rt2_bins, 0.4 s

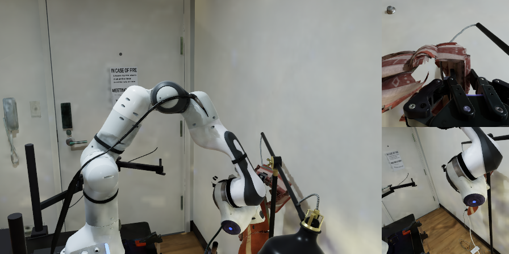R 643 66 247, 69 71 16, 13 -34 93, 30. Camera -24 -1216 850, 26 93 -26, 96 -27 0

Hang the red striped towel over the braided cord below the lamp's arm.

0 120 129 128 128 127 142 255
